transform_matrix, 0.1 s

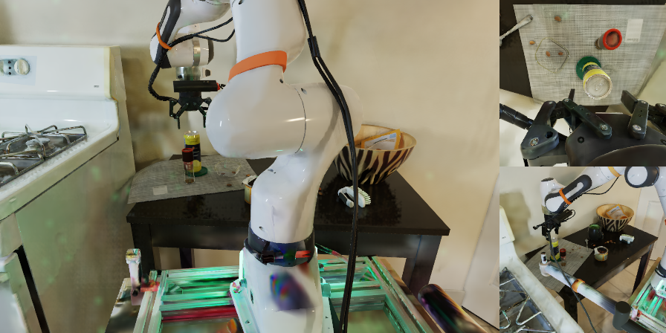R 653 203 172, 2 0 -100, -16 99 0, 85. Camera -504 107 501, 92 -9 -38, -9 -100 1
matrix: -0.987 -0.160 0.020 0.653 -0.160 0.987 0.005 0.203 -0.020 0.002 -1.000 0.172; gripper: 0.085

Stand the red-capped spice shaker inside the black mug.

matrix: -0.987 -0.161 0.000 0.575 -0.161 0.987 0.000 0.208 0.000 0.000 -1.000 0.195; gripper: 0.068
